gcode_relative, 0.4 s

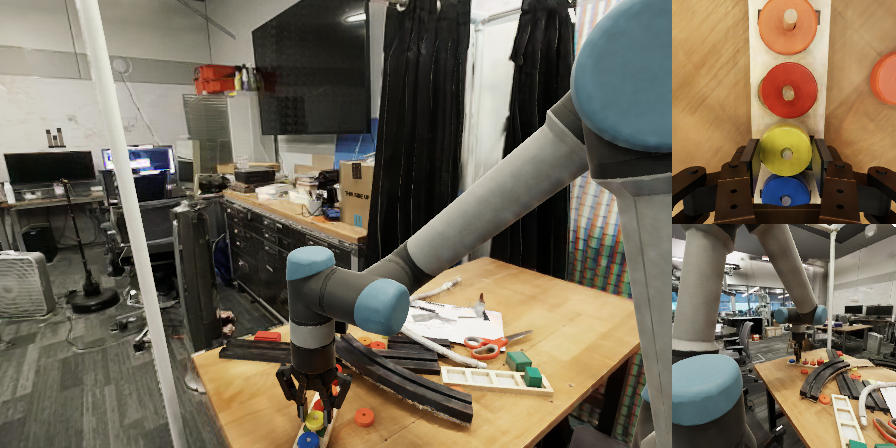R 450 239 43, 1 0 -100, -82 -57 -1, 34. Camera 31 547 524, 73 -64 -25, -66 -75 -2

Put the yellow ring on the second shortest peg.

G91 G1 X-0.4 Y0.0 Z-0.4 A0.0 B0.0 C0.0 S0.0
